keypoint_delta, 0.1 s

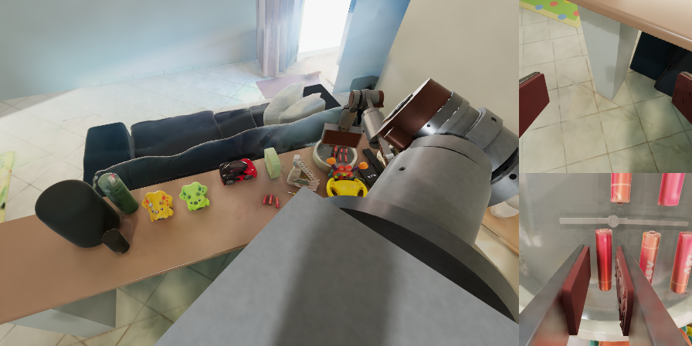R 347 833 775, 0 100 0, 98 0 -19, 16. L -692 806 -24, -56 68 48, 65 0 76, 84. Base. Head -49 52. Camera 882, 0 78 62, 100 0 0

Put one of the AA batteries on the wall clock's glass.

R500500500492500501508500498 L500500500500500499500500499 B500500500 E501500
